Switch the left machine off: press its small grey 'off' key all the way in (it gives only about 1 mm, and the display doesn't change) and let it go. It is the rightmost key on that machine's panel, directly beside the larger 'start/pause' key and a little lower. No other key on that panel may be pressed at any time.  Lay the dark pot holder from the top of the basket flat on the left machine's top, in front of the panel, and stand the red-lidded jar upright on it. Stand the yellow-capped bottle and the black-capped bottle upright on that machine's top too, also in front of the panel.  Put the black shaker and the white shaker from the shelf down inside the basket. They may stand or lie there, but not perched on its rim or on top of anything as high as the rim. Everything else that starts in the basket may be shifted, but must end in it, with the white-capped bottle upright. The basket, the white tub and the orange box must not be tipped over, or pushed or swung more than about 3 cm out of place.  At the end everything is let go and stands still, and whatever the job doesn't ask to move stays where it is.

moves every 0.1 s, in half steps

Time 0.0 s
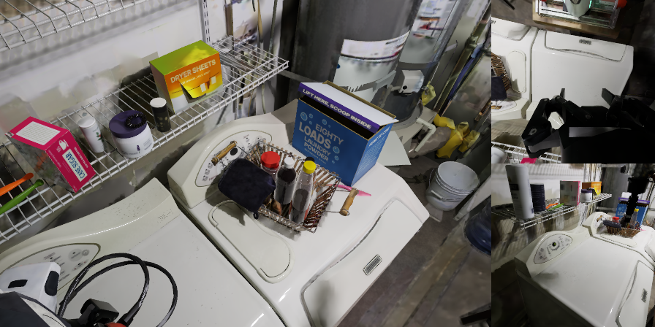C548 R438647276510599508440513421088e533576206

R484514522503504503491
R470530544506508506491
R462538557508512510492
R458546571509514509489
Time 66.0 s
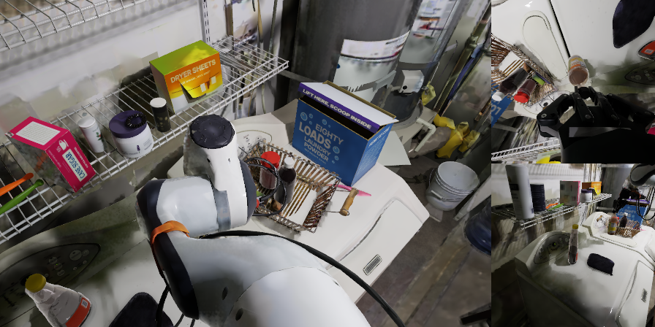C548 R472663361485595527407496463031e520574233

R451482468506512498490
R447482467504512501490
R445484468506512500490
R436486466506514498490
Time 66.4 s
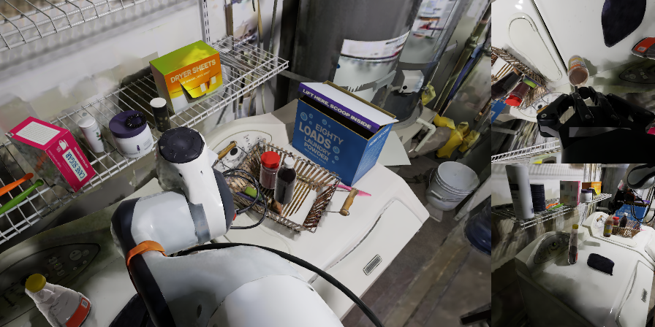C548 R461665356486595528406496466030e518574232

R451484472506512498490
R447486473506512498490
R444488477506512498490
R433492476506514498490
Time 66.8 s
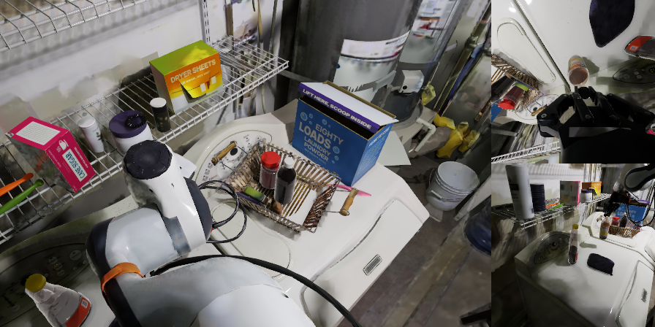C548 R451666351487595528405496470030e517574232

R448490482506512498490
R442490484506512498490
R440490484506512498490
R429490483506514498490
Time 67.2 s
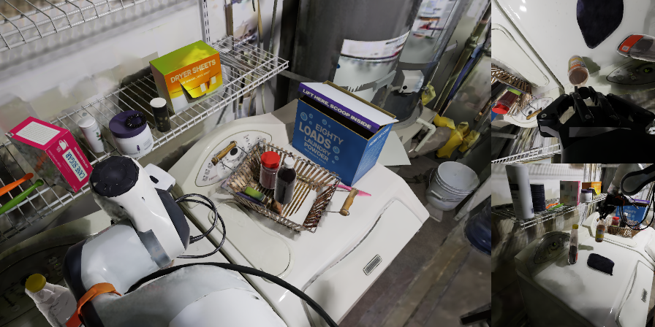C548 R441669345488595529404496474030e514574233

R442486490506512498490
R437484494506512500490
R433484495506514500490
R423486492506514500490
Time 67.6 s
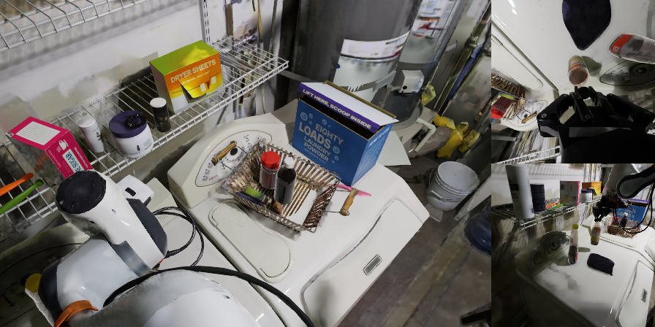C548 R430671341489595529403496478030e511575235

R437484496506512498490
R435488494506512498490
R436490498506512498490
R436492498506512498490
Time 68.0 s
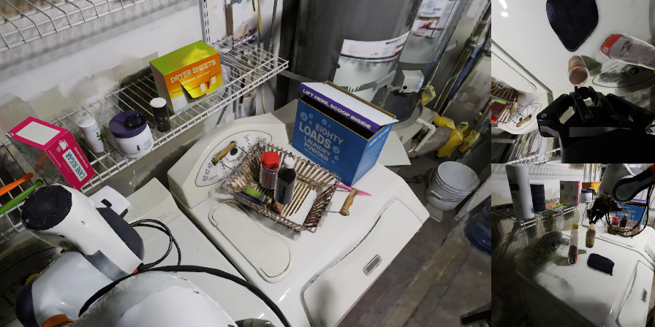C548 R420674337489595529402495481030e508576238

R441490499506512498490
R461484504505510496490
R476488510505510496490
R486492515505508496490
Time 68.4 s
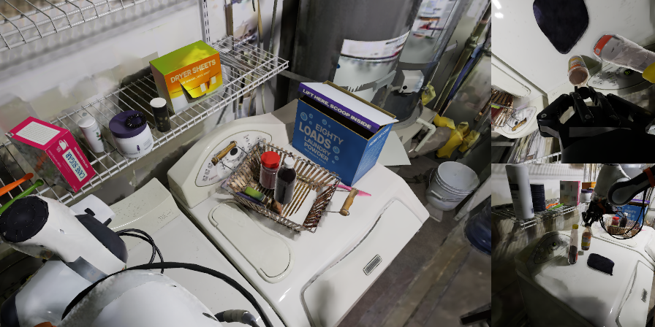C548 R413677334490595529402494483030e504577241

R490494514507508496490
R490494514507508496490
R490490514508508497490
R488488515508506499490
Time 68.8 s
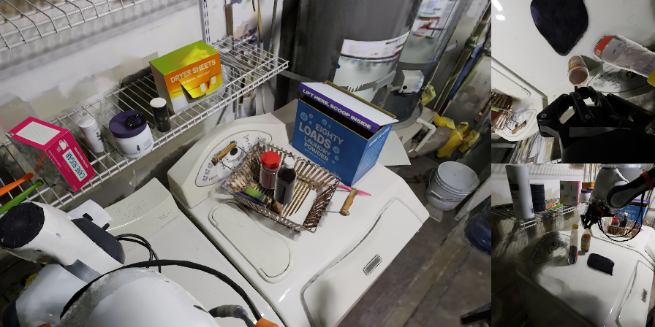C548 R412680334491595529401496485030e503578243

R488486515508506499490
R488486515508506499490
R490484514506506498490
R493480517506504498490
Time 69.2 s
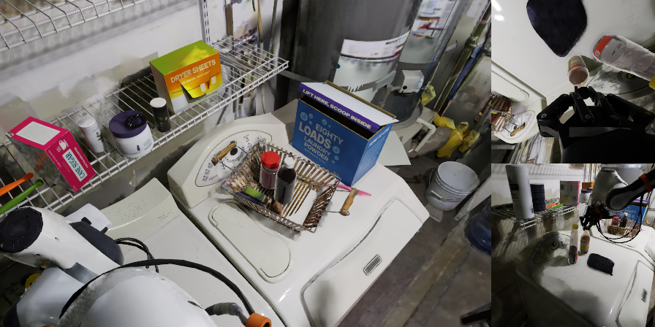C548 R410683333491595529401496485030e502578244

R496474518508504499490
R497472518508504499490
R499470517508504499490
R499470517508506497490
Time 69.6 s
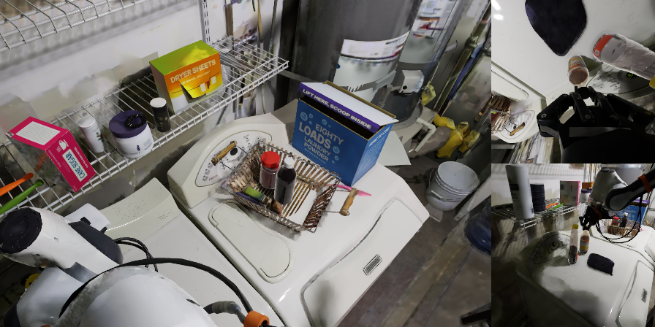C548 R410682334491595530401495486030e502579244

R501474515506504498490
R503480508
R507490502
R510496499
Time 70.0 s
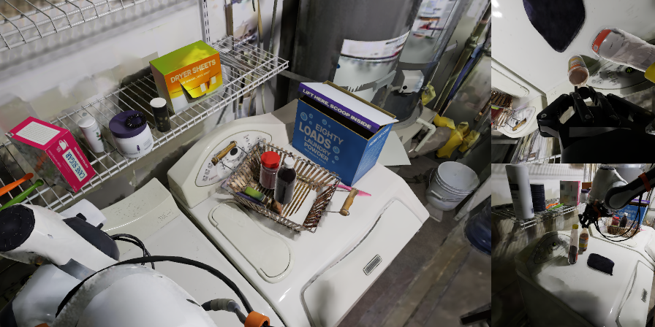C548 R409680336492594532401496487030e501579244

R508498497
R508498497
R506498498
R504498499
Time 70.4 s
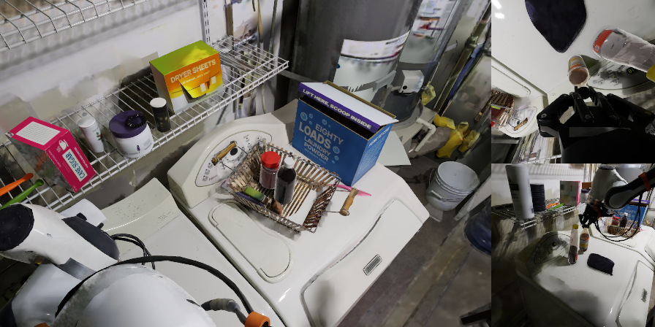C548 R410680336493594532401497487030e502578244

hold
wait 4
R501512497
R503524497
R501528497
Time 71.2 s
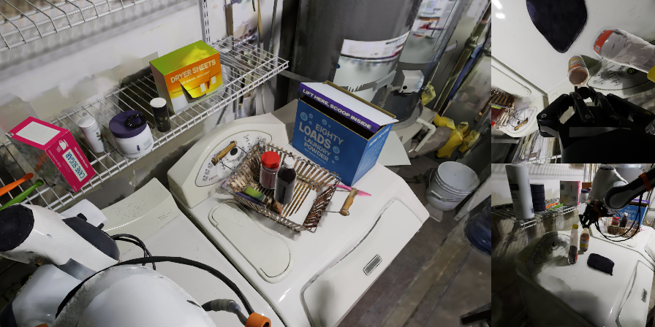C548 R410680335493594532401497487030e502578244

R500530500
R496528501
R491526505
R489522506
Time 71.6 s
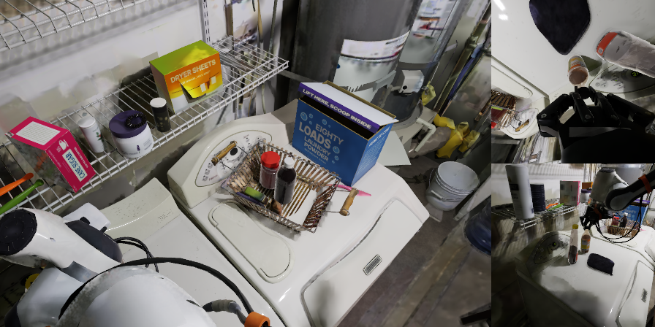C548 R412682335495595532401499487030e502578244

R487518506
R487514506502500506536
R487512506502500506536
R487512504502500506536
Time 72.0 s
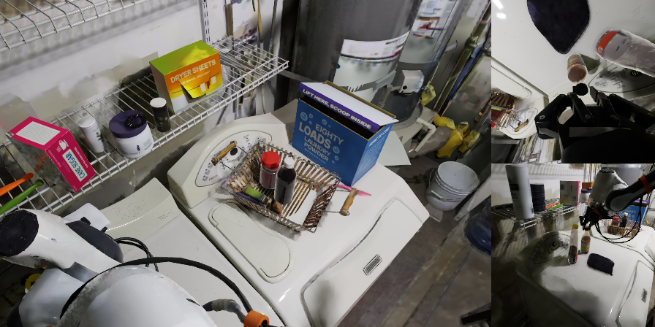C548 R411682335493594533401498487043e501579244

R491516503501500504527
R496518499498500501518
R499518498498500501509
R499514498
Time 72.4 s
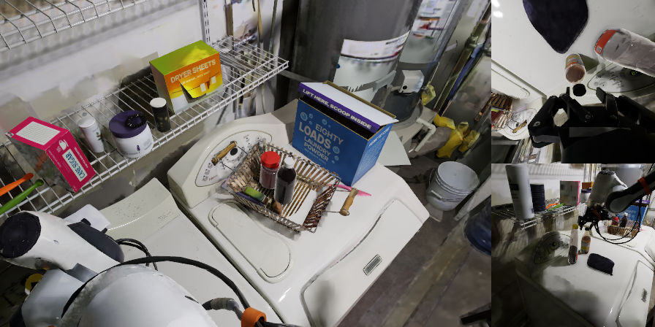C548 R410684336492594533401496487066e501579245

R500506500
hold
hold
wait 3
R501462497
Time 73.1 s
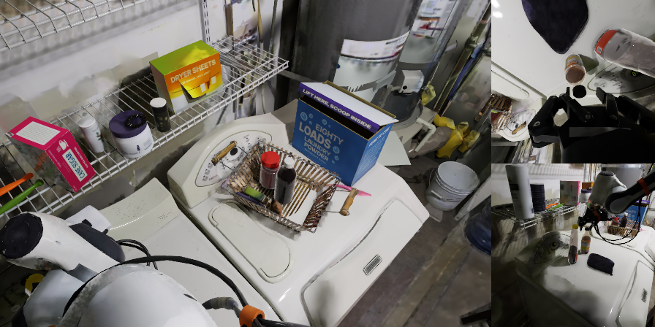C548 R410685336492594533401496487066e501579245

R502426493
R527402510499498498500
R552390523497496497500
R574418539494492496500
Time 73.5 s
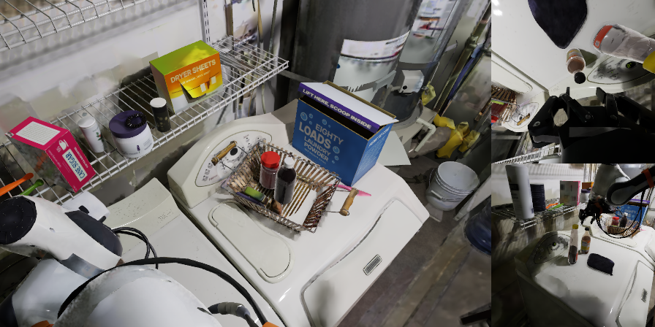C548 R413673339491594534401495487066e504577242

R584452550494490496500
R585484554494490496500
R563500536492492496500
R560506535492490496505
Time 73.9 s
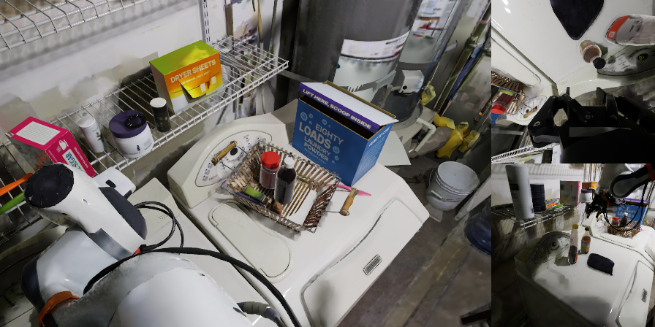C548 R424668348492594534401497484067e507576240

R560504535493490498505
R568504545493488498500
R554504537495490497500
R556502541496490499500
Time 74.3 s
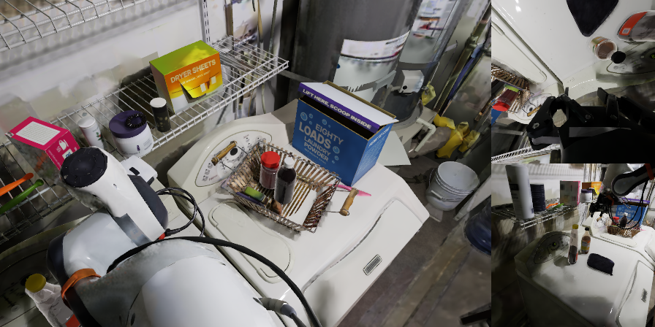C548 R434668354492594532402498482071e509576241

R554502543496490499500
R561502551496488501500
R547500546496490501500
R548502549496490501500
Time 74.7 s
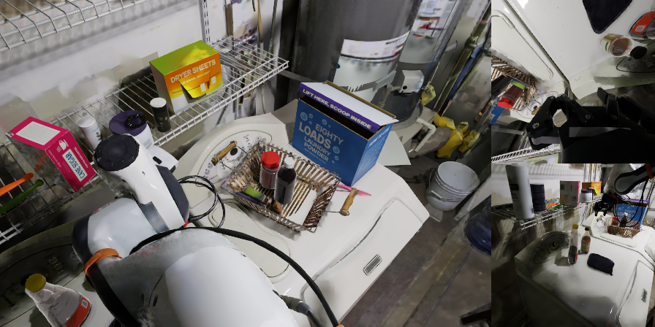C548 R444669361492595531402499479071e510576243

R548502556496490501500
R555502564496488501500
R542502556496490501500
R544502557496490501506
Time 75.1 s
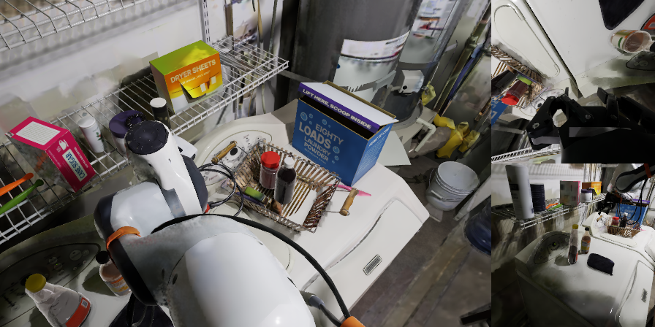C548 R453669368491595530403499476072e511577245

R547504558496488501506
R556504566496488499500
R544502555496490499500
R546502556496490499500
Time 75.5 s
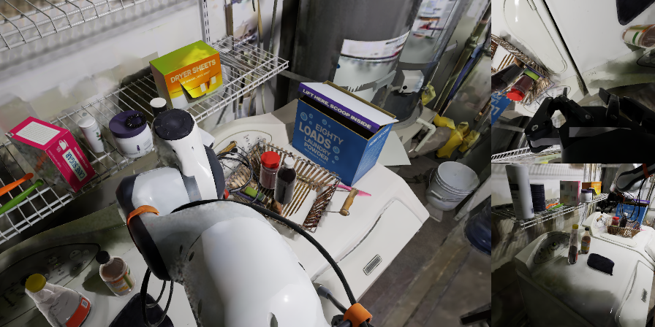C548 R462669376491595530404499473077e511578249

R546502556494490500500
R556502561494488500500
R544502551494490500500
R547504554494490500500
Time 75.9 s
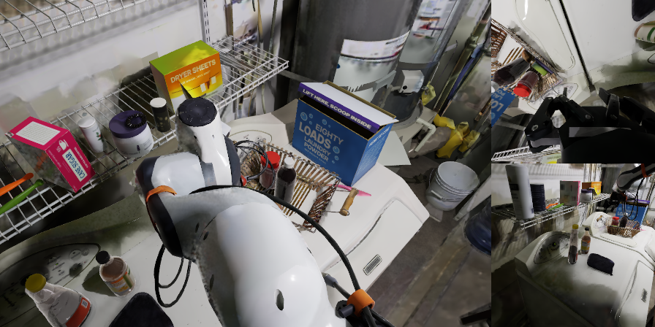C548 R471669384491595530405500470077e511580253

R548504556492488501500
R556504561492488501500
R545502553492490503500
R546504556494488502505
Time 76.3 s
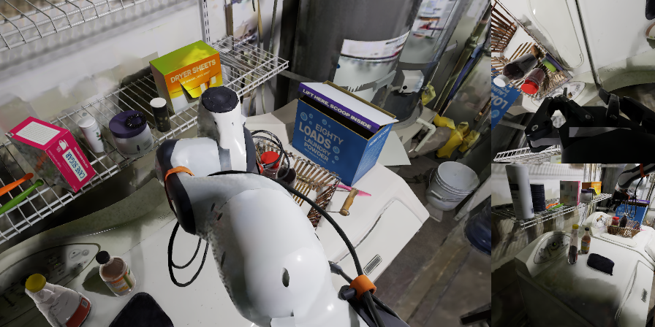C548 R480669391491595528405500468078e512582258

R549504558494488502505
R555502564494488502500
R543502553494490502500
R546504556494488502500
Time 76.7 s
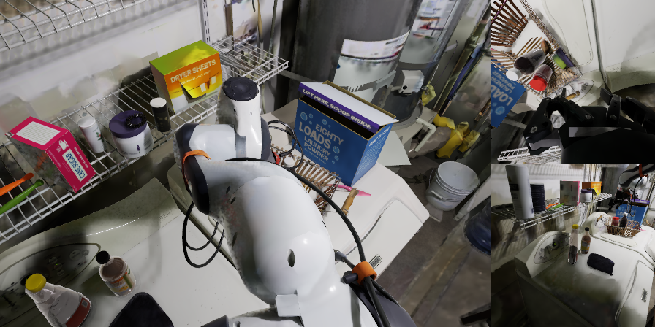C548 R489669398491596528406501465083e513585264

R547504560492488503500
R556504568492486503500
R544504557494488502500
R547504560494488502500
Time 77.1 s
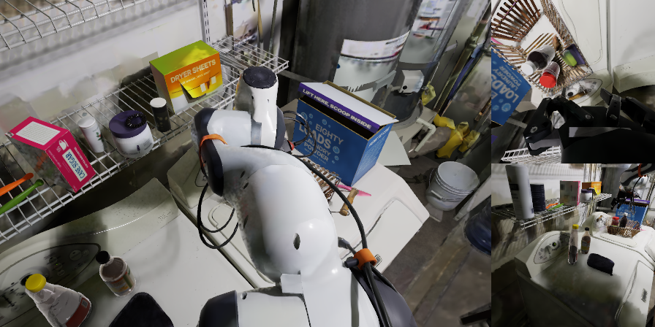C548 R499669406491596526408502462083e514589270

R548504562495488504500
R556502568495488504500
R544502557495490504500
R547514558495490504505
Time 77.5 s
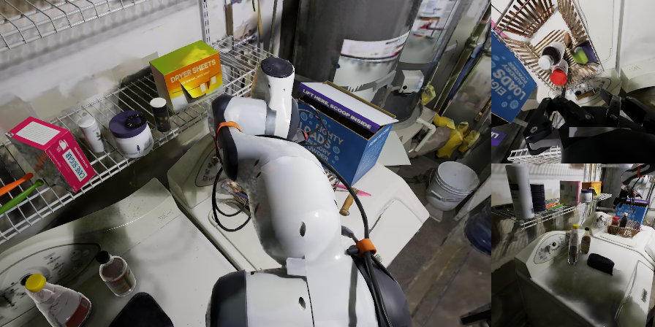C548 R508669413491596525409502459083e516594277

R547522560495488504505
R552528563495488504505
R543526553495488504500
R536532545496490506500
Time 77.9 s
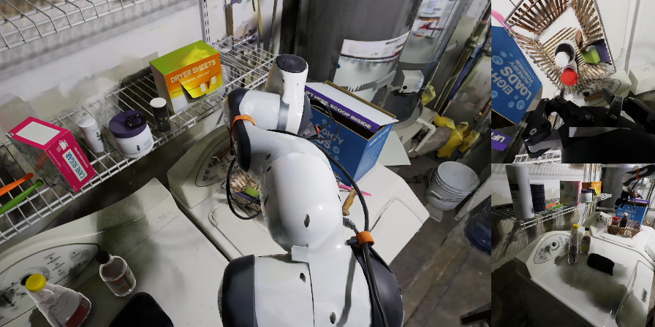C548 R516673420491597524410502457088e519600284

R525534536496492506500
R518534528496494506500
R514532523496494506500
R510526518496494506500
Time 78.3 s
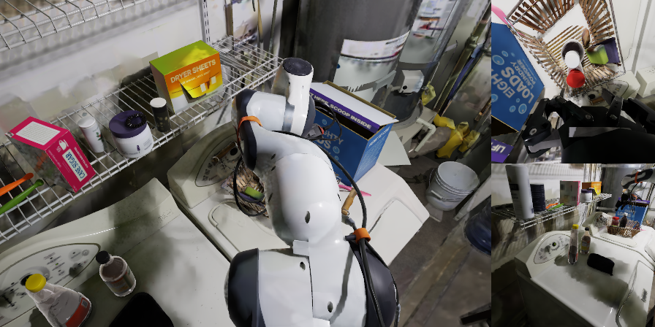C548 R520678423492597523410502457088e520605288

R507522515498494507500
R506518513498494507500
R506516511498494507500
R506516513498494507500
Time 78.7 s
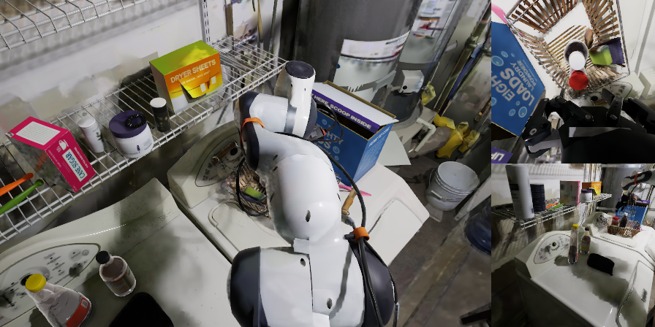C548 R522680424492597522410502456088e521608290

R506516513498494507500
R504514511498494507500
R501508508498494507500
R496504508498494507500
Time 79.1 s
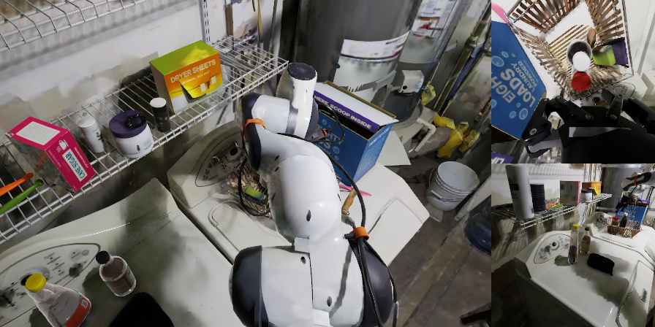C548 R523682425492597522410502456088e521609291

R496502506498494507500
R495502504498494507500
R494502502498494507500
R496502501497496505500
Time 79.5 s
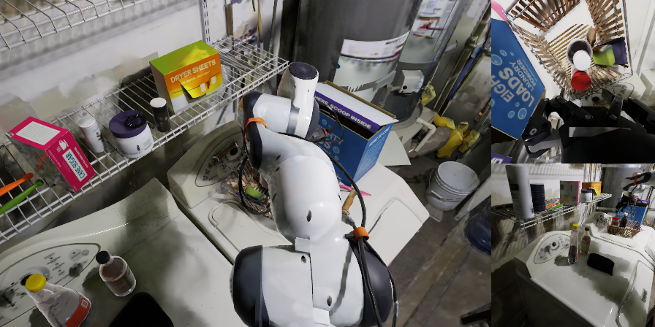C548 R523682425490597522411501455088e521610291

R497502503
R497502503
R496502501
hold
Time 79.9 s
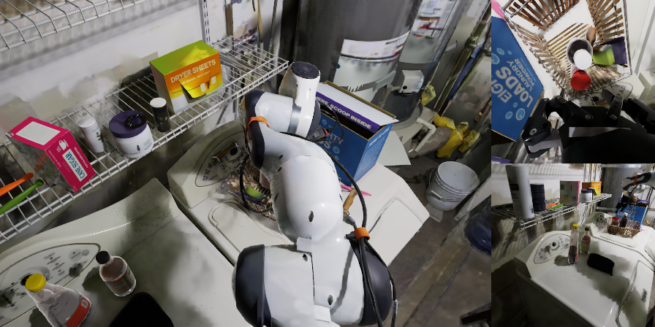C548 R523682426489597521411499454088e522611292

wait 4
R499524503
R496548508
R494572513
R492588520
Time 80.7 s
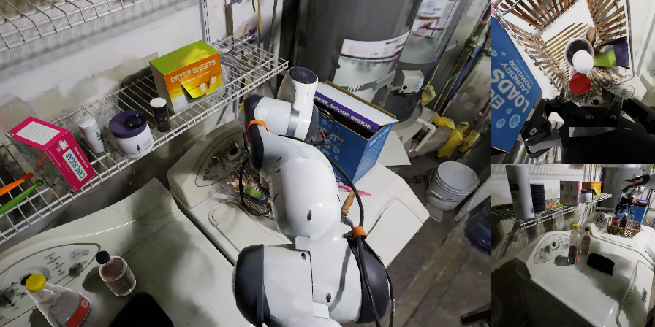C548 R522688426488597519411498454088e522613293

R490578522
R492562521
R494538519
R496518518
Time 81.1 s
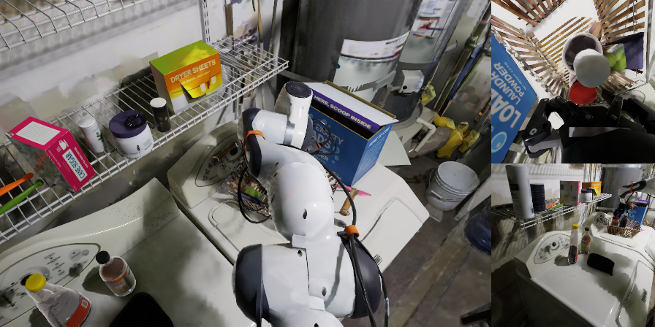C548 R521698427488598518411498454088e522618296

R497506516
R499500515
R498500513506500500460
R498502513506500500460
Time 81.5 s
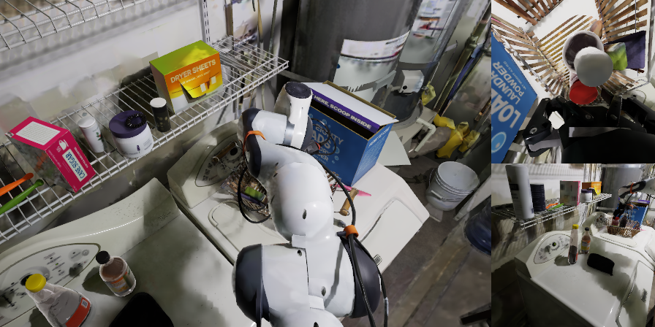C548 R521699428488598519411498454080e522618296

R497502511504500501460
R499502511504500499460
R499504509504500499460
R499504509504500499460
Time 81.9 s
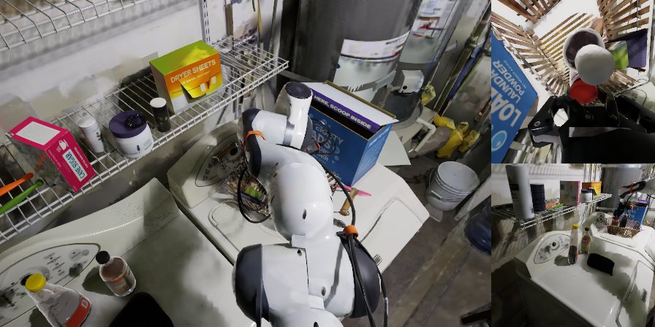C548 R521698428488597520411499454065e522618296

R500504506502500499460
R499504504
R499504503
R499504503
R499504503
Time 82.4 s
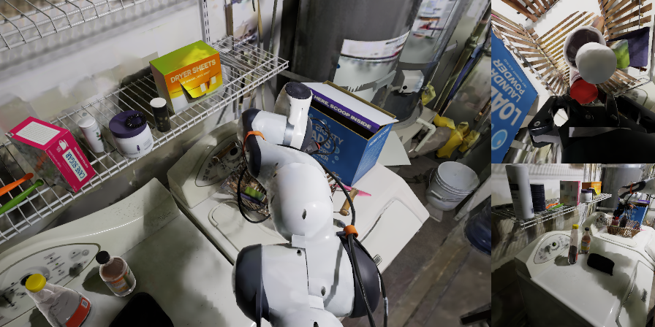C548 R521698429488597521411499454065e522618296

R500470500502500499490
R500436500504500501490
R500390500507500502490
R501348496508500504490
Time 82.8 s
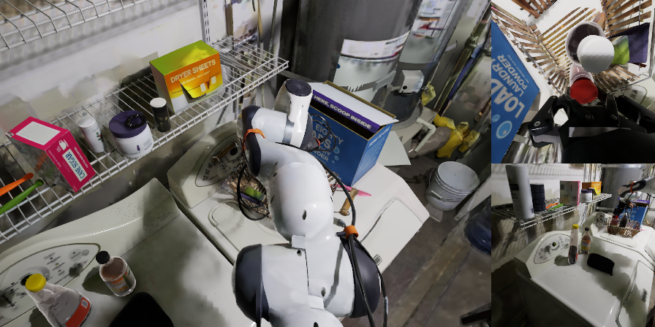C548 R521693431488596524411501454065e522617295

R489326474506500504490
R492364463
R484370444500502506490
R470408423496502506490
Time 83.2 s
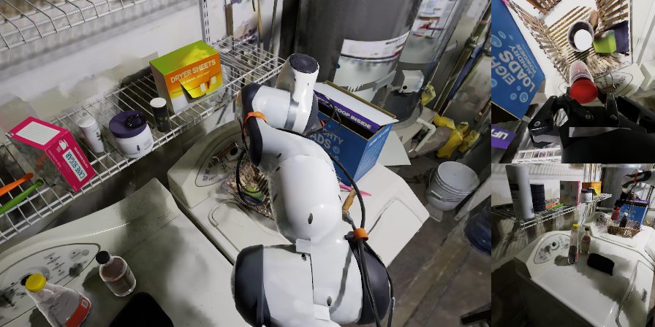C548 R519674432487595529412502453065e521611291

R455436401493502504490
R444454384491502503490
R456466399492504501490
R456474394494504500490
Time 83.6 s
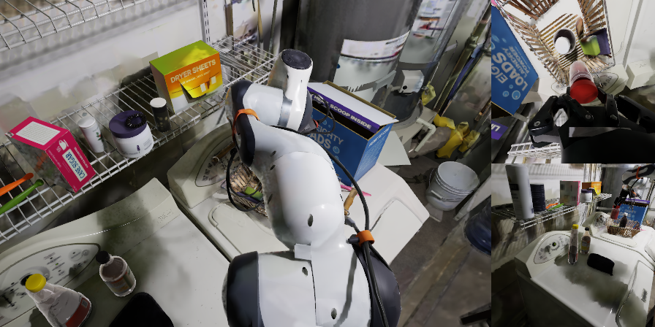C548 R511669423485595527412500452065e519601284

R460478391496506499490
R456482382496506499490
R469480394495506497490
R468480391497504497490
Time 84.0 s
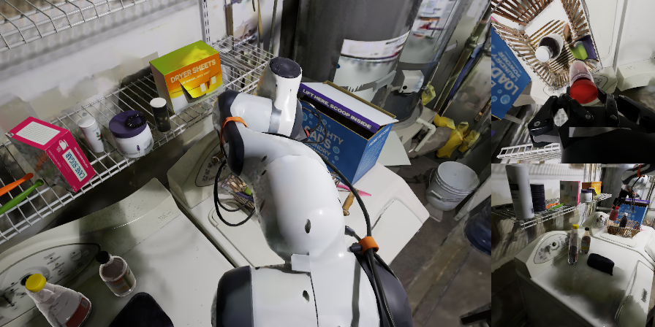C548 R504669414484595526412498452065e517594277

R465480387497504497490
R460484380496504495490
R470482396496506495490
R469484394498506494490
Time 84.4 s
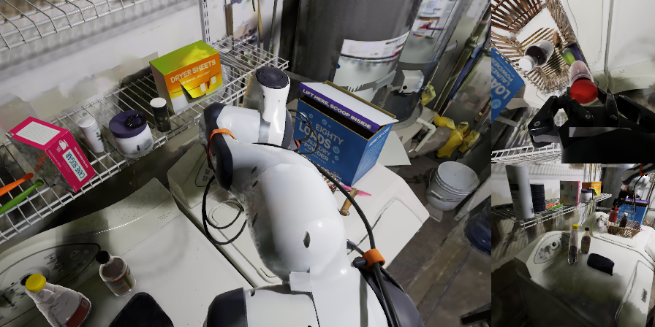C548 R497669404484595525412498452065e516588269

R468486392499506496490
R462488384499504496490
R473486399
R472486398499504496490
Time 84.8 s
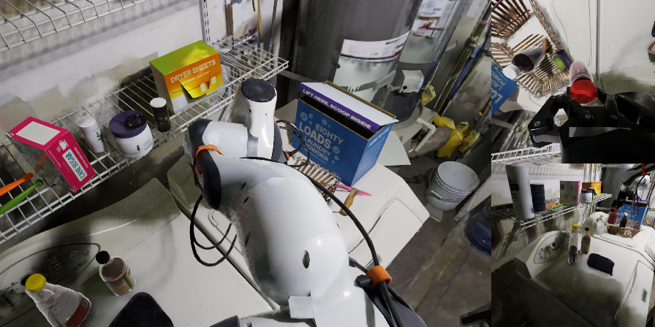C548 R490670394484596525412498452065e515583261

R469488394499504496490
R465492387498504494490
R474490403498504494490
R472492402501504496490
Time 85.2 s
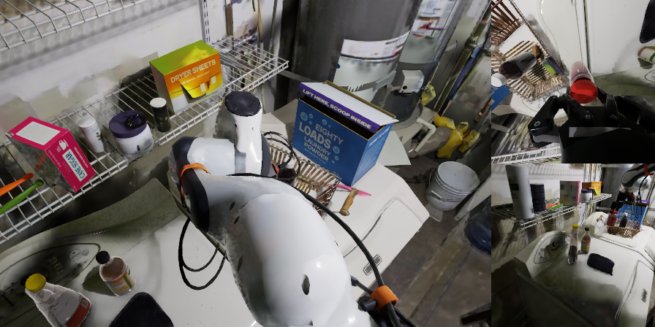C548 R483671384484596524412498452065e515580254

R471494400501506496490
R466496391501506496490
R477494406501504496490
R477494404501504496490
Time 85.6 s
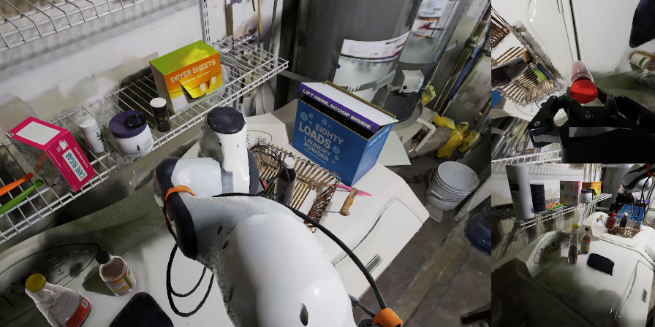C548 R476673374485596523412498452065e515577248

R475496401501504496490
R469498394501504496490
R479496410501504496490
R478496408501504496490
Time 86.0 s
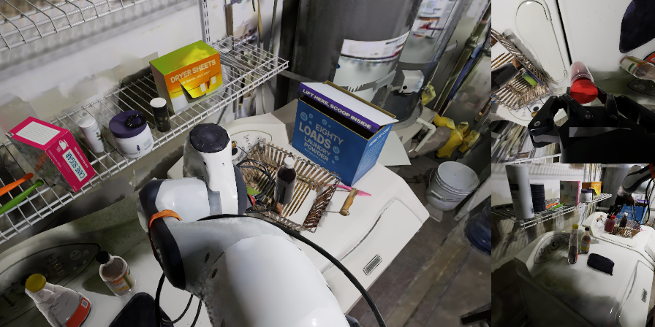C548 R470675365485596523412497452065e515576242

R477496404501504496490
R470500398501504496490
R480496414503504495490
R479498412503504495490
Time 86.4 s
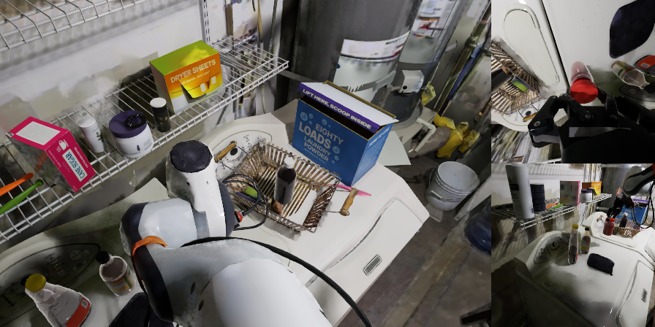C548 R463677355485596522412497452065e515575237

R478498408503506495490
R473502399503506495490
R482498415503504495490
R482498415503504495490
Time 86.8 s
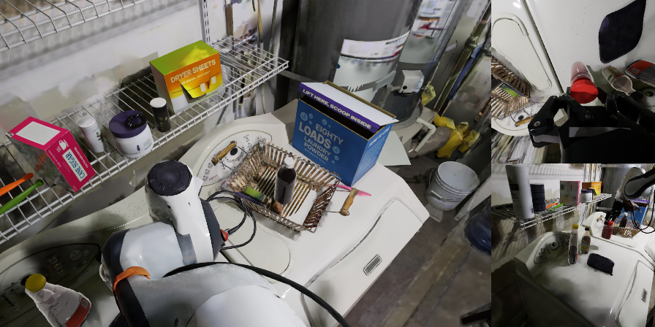C548 R456679345485597521412497452065e515574232

R482498413503504495490
R475502405503504495490
R484498421503504495490
R486498418504504494490
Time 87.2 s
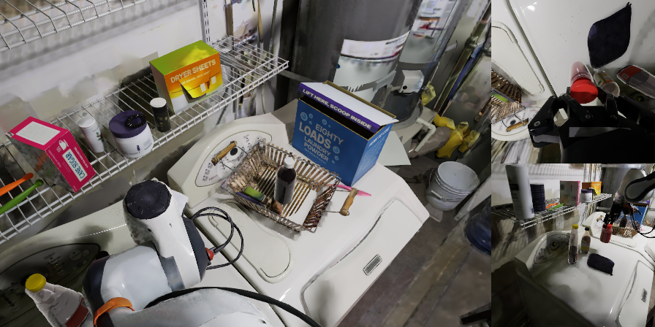C548 R449681335485597520412497452065e515574228

R485500417504504494490
R478502408504504494490
R487500424504504494490
R487500424504506494490
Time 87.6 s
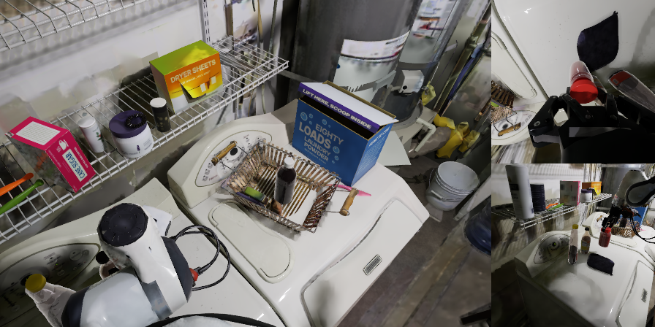C548 R442683325486597520412497452065e515574224

R487502422504506494490
R480504414504506494490
R489500430504504494490
R489504428505504496490
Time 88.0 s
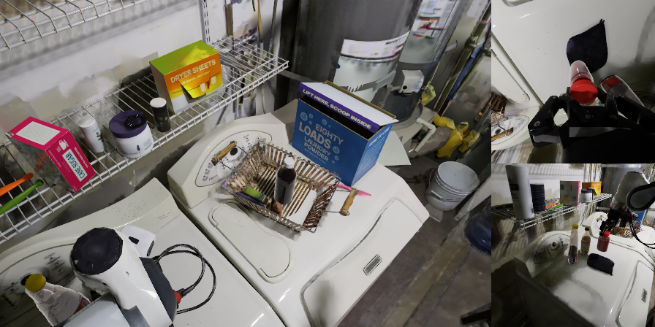C548 R435685315486597519412497452065e515574222

R490506432505504496490
R490510432505504496490
R493510435504504494490
R506502454504506494490
